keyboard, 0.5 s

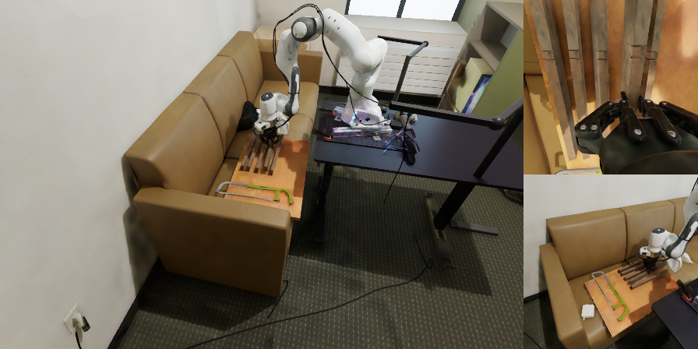R 57 1082 1413, 8 100 2, 97 -8 -21, 22. Camera 1197, 0 68 73, 100 0 0

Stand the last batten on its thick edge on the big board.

> f12 x22
